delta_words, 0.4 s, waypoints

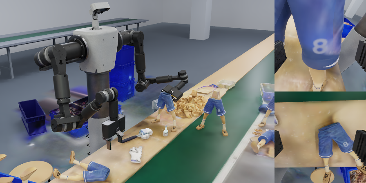R -119 782 1346, 0 100 0, -58 0 -81, 80. L 205 816 2049, -64 29 -72, -77 -32 55, 80. Camera 1000, 0 34 94, 100 0 0

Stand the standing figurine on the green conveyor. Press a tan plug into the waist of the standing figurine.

R right 0 tipaway 0 L right 26 up 21 away 24 tipaway 0
